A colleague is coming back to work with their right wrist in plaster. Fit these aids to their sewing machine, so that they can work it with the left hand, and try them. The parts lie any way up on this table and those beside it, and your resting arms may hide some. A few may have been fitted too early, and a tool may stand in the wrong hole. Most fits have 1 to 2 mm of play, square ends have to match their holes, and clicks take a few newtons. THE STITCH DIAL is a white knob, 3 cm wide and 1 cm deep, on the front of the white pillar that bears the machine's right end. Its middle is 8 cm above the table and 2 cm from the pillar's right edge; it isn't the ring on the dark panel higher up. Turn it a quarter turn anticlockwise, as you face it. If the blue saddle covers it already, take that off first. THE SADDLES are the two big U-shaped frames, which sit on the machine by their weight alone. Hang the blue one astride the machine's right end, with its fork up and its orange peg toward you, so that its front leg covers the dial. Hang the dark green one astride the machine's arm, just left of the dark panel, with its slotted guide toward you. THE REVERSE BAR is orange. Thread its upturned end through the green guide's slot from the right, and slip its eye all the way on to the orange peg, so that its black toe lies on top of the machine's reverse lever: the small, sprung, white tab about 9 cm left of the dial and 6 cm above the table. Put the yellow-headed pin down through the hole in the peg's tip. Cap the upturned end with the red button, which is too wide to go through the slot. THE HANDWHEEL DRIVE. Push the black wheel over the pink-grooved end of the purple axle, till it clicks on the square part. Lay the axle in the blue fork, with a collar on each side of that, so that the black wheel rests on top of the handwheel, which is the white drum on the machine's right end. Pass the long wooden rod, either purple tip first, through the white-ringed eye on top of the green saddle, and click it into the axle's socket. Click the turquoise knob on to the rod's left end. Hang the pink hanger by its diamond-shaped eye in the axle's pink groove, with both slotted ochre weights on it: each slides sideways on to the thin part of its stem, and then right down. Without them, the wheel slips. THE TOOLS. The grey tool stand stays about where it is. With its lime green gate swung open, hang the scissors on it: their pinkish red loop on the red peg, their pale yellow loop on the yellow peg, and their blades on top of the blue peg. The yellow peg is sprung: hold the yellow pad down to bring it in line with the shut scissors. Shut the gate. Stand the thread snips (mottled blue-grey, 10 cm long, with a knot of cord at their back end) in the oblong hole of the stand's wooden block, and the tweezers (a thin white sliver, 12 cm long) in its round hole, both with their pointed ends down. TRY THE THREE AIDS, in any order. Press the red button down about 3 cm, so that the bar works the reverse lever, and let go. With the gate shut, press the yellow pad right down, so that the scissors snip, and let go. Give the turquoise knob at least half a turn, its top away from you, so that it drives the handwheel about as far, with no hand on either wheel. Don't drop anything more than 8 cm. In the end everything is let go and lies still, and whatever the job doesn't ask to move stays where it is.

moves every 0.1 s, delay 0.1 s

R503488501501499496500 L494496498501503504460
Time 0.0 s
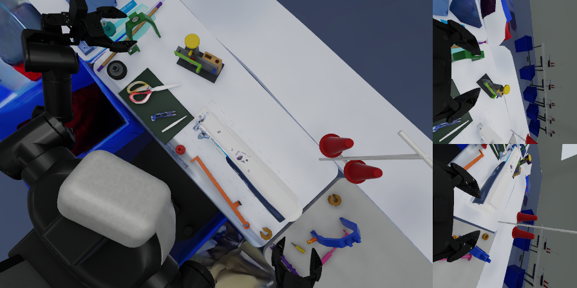C586 R567717192531556577593498464093e466703138 L432718368576556532538501407093e370711273

R506477501502498492500 L488492496501506508460
R511460503504498487489 L485487498503509514465
R514450503505497483489e507499497 L485485500505511519480
R516444503505497481483e510498495 L491487503506512521494
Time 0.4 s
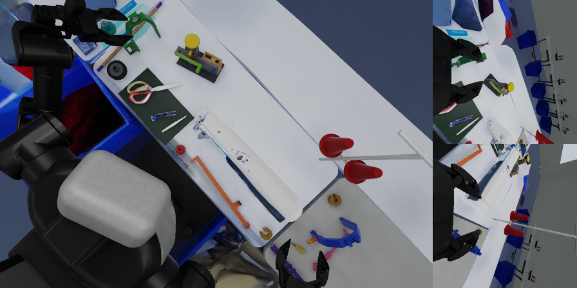C586 R570705193536548580593486466089e468704139 L428715366570566526528508404056e362705279

R516446500505497482488 L495489505506512522500e465457538
R516443502505497481486 L497492504504513522500e469450542
R517443502505497481490 L497494504502514522500
R516443503506496481486e526501499 L497498504499514521500
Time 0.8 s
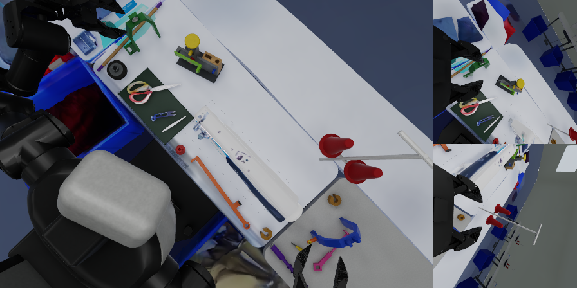C586 R576683194543531585588464469071e474704139 L426710368552583520506520402053e350688295

R516443502506496481490e528499498 L497500504498515521500
R516445501505497482489 L497503506497518517500e496450532
R516443502506497482493 L497505509497520514500e499455526
R511442500506497480495 L494509511496521509500
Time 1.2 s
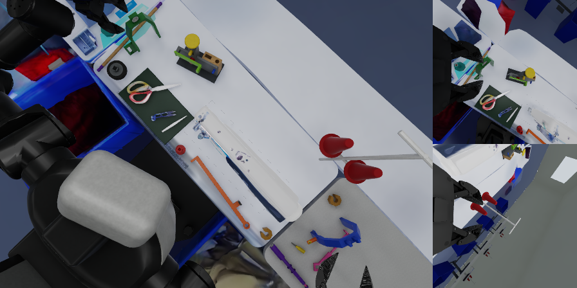C586 R582660195543513589577444470058e486705139 L425710370532594507476515404053e348669309

R507441497507497480500 L495513508494522504500
R500442493507498480500 L495515509493521501500
R494442490507498479500 L497514509492522500500e509468518
R485445485507499480500 L500513512491521498500e517447526
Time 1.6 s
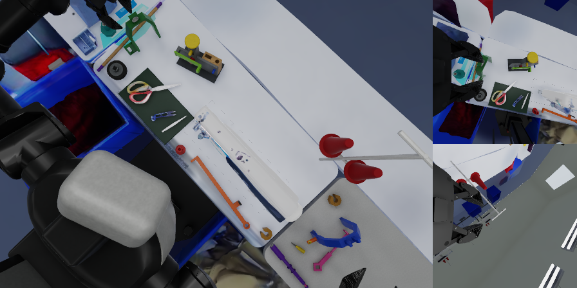C586 R583636194540492591559426468055e498704142 L425715372527596489444506417053e351658316

R479449482507499481500 L498513513492518498500
R486470488504500489500 L492508513496509501500
R483473486504500490500 L489509514496508503500
R471464481506499485500 L501510510492510498500e550492524
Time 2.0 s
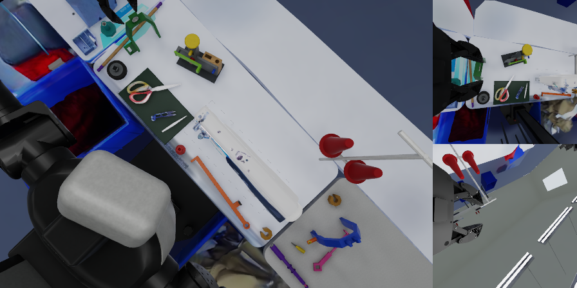C586 R576619189535476591542418462055e505704145 L427718376529592473427503432053e362635326

R465458477507500482500 L501510513494508499500
R466459476507501483500 L501510510496507499500
R465459477506501482500 L499506506498503500500
R464459477506500482500 L499504502
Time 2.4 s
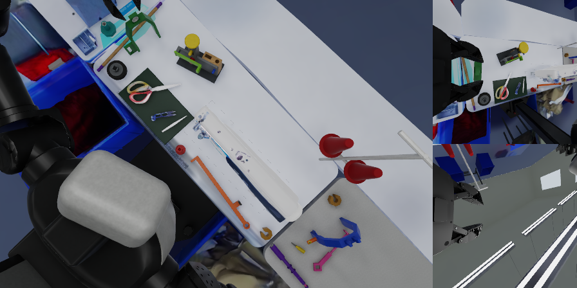C586 R563603180527461588522414454055e509703147 L428720379528588462420500441053e377635333

R465459476507500483500
R465459476507500483500
R464459476507500483500
R465459476507500483500
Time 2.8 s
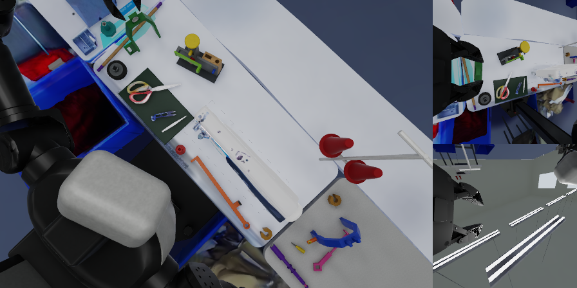C586 R548587171516447584501416447055e517698147 L428720379528588462420500441053e378636333

R464460475507500482500
R462461474507500482500
R459468472507501481500
R457475470508501480500
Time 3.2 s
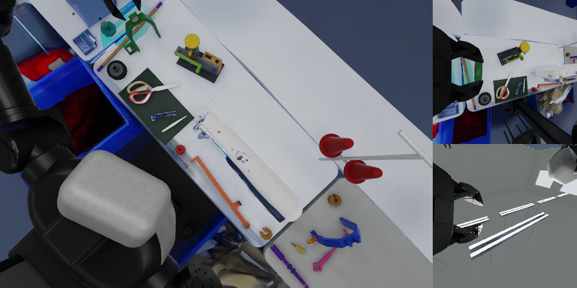C586 R533571161501438578480423439055e526689145 L428720379528588462420500440053e378636333

R455486467509501480500
R453496466509502480500
R454508465510502482500
R456517466509502483500
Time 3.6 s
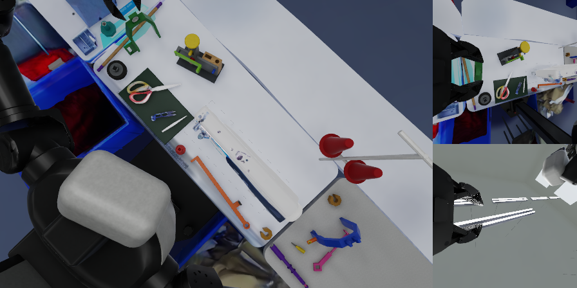C586 R514567148483431570459440431055e532684145 L428720379528588462420500440053e378636333

R458524467509503483500
R459527468509503484500
R460529469509503484500
R460531471508503484500
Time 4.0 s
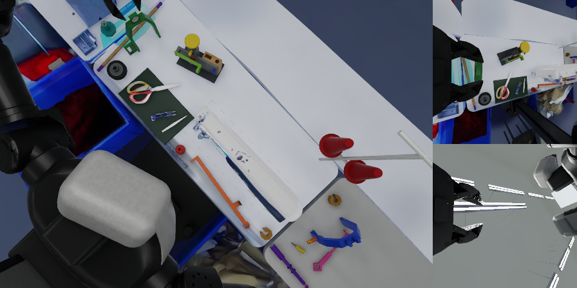C586 R497577135468429563444461427055e534683148 L428720379528588462420500440053e378636333

R460534475507503482500
R460536478506504481500
R462539482504504481500
R462541485503504479500
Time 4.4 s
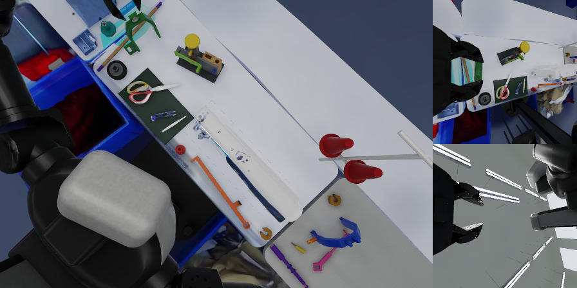C586 R480591126453434559433483428055e537680149 L428720379528588462420500440053e378636333

R464543490502505478500
R465545494501506478500
R466547497500506478500
R467548500499506478500
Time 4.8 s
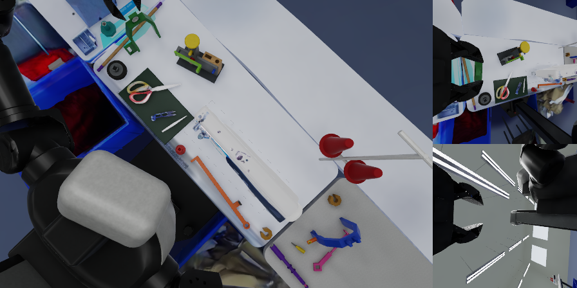C586 R465610122439451562426506433055e540674147 L428720379528588462420500440053e378636333

R468548500499506478500
R468548501499506478500
R468548501499507477500
R468549502500507477500
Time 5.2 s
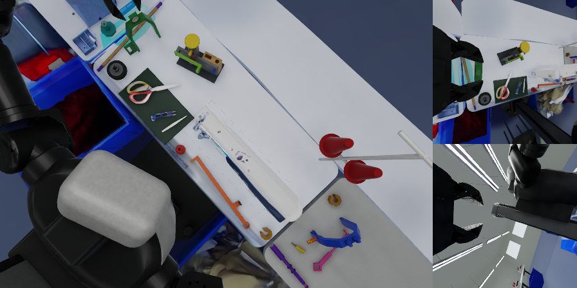C586 R452630122432473568427529438055e540667142 L428720379528588462420500440053e378636333

R471550503500507477500
R474552504499507477500
R481554508499508477500
R488556511499509476500
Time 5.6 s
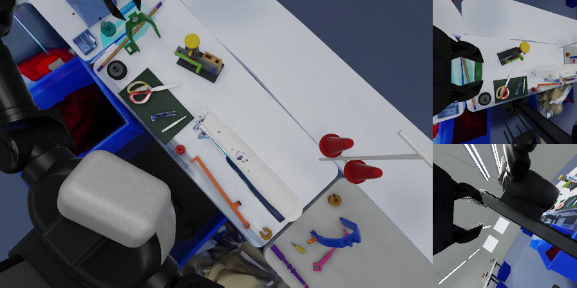C586 R441650124434497575434551445055e538657134 L428720379528588462420500440053e378636333

R498556515500509477500
R506555519500509478500
R514553522501510480500
R520549524501510481500
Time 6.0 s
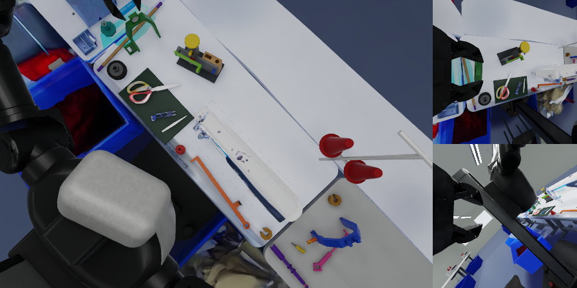C586 R441673130447518583447570451055e535651129 L428720379528588462420500440053e378636333

R524548525501509482500
R525546526501510483500
R526546526502510483500
R526546526502510483500
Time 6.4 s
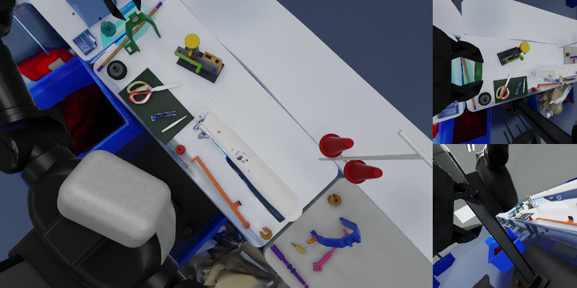C586 R450693139465529589460582458055e533649127 L428720379528588462420500440053e378636333

R527547526501509483500
R527547526501509483500
R527546526502510482500
R528546525501510482500
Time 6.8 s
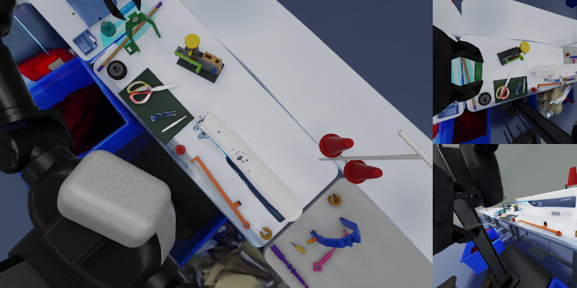C586 R460712149484534593476590463055e529647122 L428720379528588462420500440053e378636333

R530544525501510482500
R532543526502510482500
R536539526502511483500
R541536527502512483500e464511484
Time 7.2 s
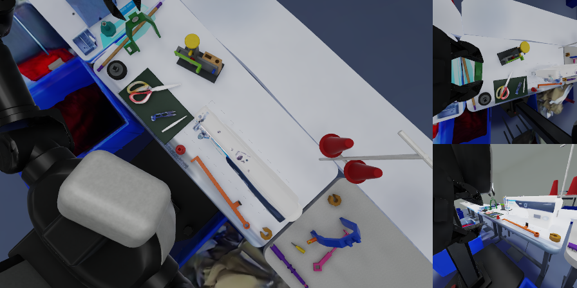C586 R472730159507535594493594466055e515644113 L428720379528588462420500440053e378636333

R544532527502512483500
R546528527502513483500
R549522527502513484500
R551518527503514485500
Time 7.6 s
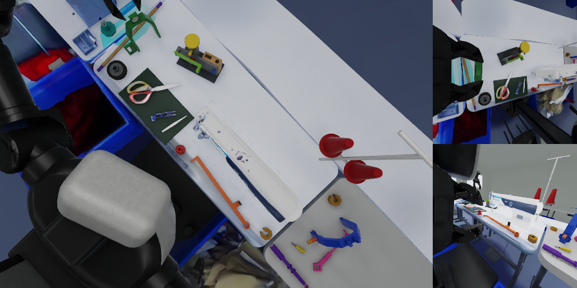C586 R489743169531529591509594467055e501650108 L428720379528588462420500440053e378636333

R552515526503514485500
R552514526503514486500
R553513526503514486500
R553512526503514486500
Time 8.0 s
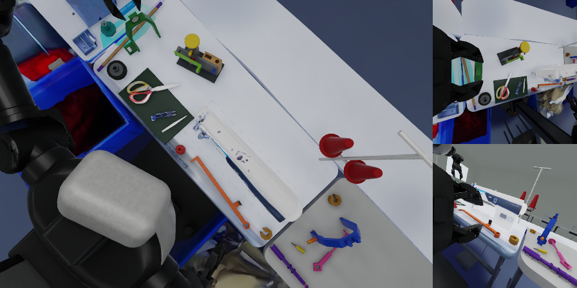C586 R509750179553518583521592466055e489661108 L428720379528588462420500440053e378636333

R532507516502508491500
R511501507501502497500
hold
hold
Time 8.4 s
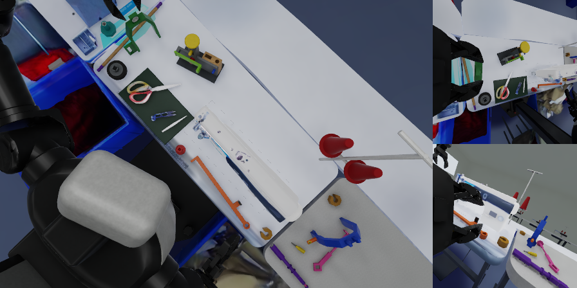C586 R520752184563510577527590466055e484671110 L428720379528588462420500440053e378636333

hold
R519505510501505495500
R539511519502511490500
R543509523503511489500
R537506522502508492500
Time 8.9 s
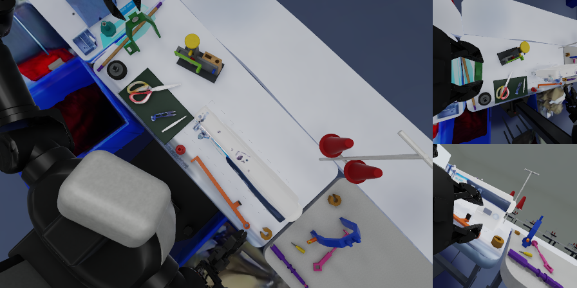C586 R529755189570504571531588464055e481678114 L428720379528588462420500440053e378636333

R527504518501504496500
R518500515
R508500508
R503500503
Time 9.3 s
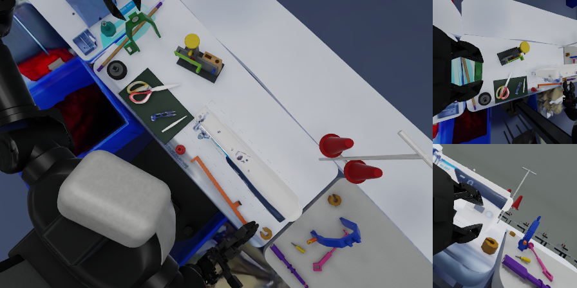C586 R539756195574499567534587464055e481686119 L428720379528588462420500440053e378636333

hold
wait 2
R505500505
R509499508
R510497510
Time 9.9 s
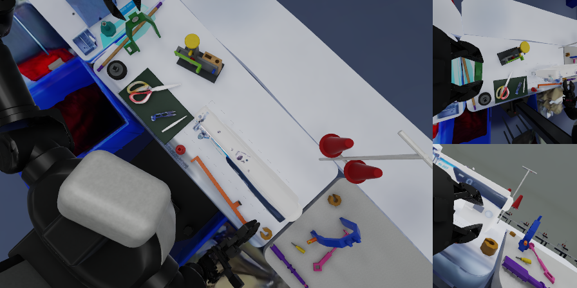C586 R541757196574500567534587463055e482686119 L428720379528588462420500440053e378636333

R508498509
R507498508
R507498507500499499500
R506498507
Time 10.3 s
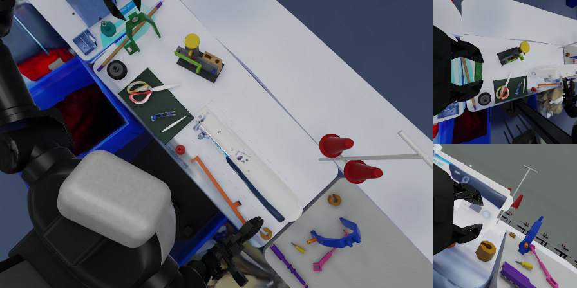C586 R544756200574499567534587464055e484687120 L428720379528588462420500440053e378636333

R506499506
R505500506
R505499505
R503499504
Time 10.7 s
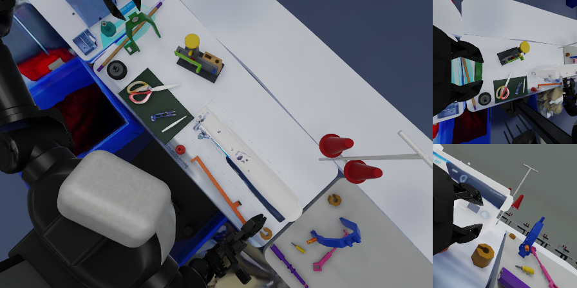C586 R546756202573499568535586464055e485688121 L428720379528588462420500440053e378636333

R503499504
R503499504
R503499504
R503499504
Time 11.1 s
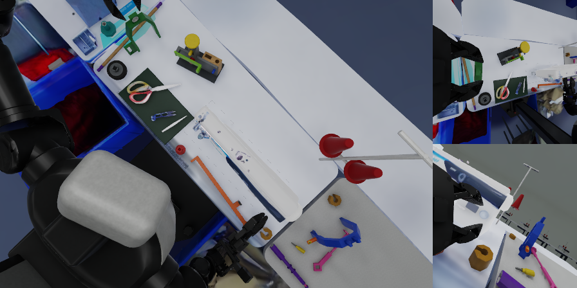C586 R548756203573499568535586464055e486688121 L428720379528588462420500440053e378636333

R503499504
R503499504
R502500504
R502500503
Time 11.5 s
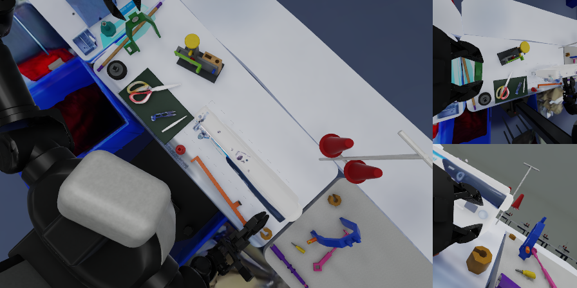C586 R549756204573499568535586464055e487689121 L428720379528588462420500440053e378636333

R502500503
R503500503
R503500503
R503500503
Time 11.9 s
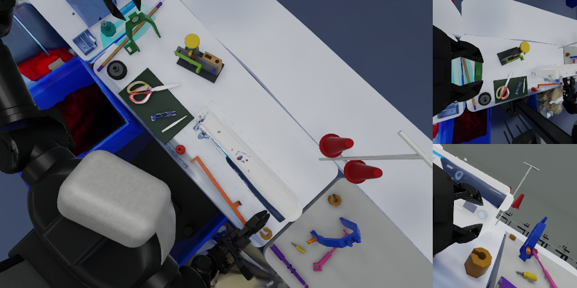C586 R550756205573499568535587464055e487689122 L428720379528588462420500440053e378636333

R502500503
R502500502
R501500501500500500460
R500500500500500500460
